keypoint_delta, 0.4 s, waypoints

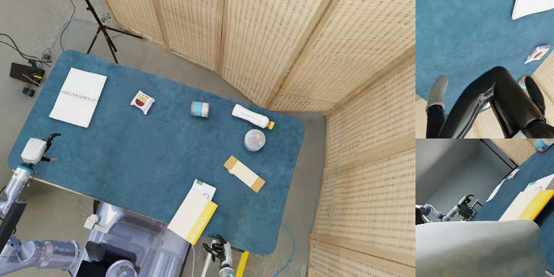R 0 1276 -132, -71 -4 70, 41 78 47, 52, tips -15 91 121, -29 132 141, -29 80 83, -46 75 78, -61 73 66. L -683 1239 273, 62 76 22, 23 -43 87, 105, tips 19 66 138, 31 158 141, 31 75 86, 43 76 68, 56 77 54. Camera 1385, 0 97 25, 100 0 0

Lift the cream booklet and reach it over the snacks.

R464539445580450550551460530t500499501
